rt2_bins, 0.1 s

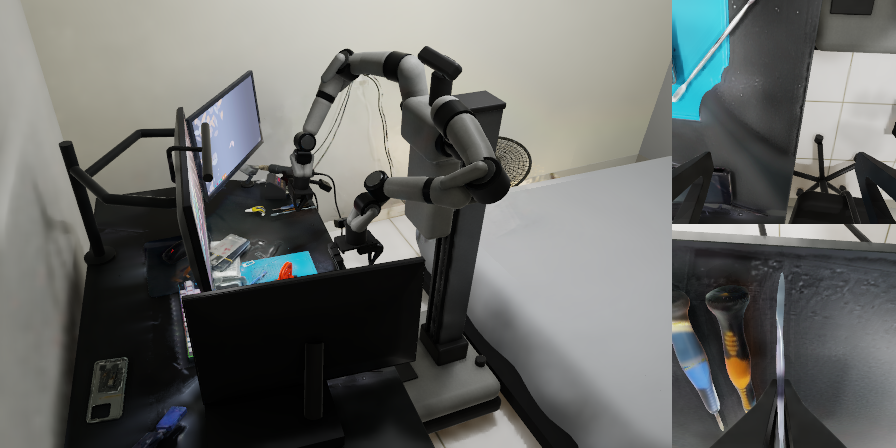R 324 -310 27, 16 -1 -99, 2 100 -1, 4. L 310 187 135, 1 1 -100, -100 -3 -1, 89. Camera 765 1258 1070, -29 -77 -56, -94 35 0

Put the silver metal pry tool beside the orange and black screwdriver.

0 128 128 128 128 128 128 255 128 128 128 128 128 128 2
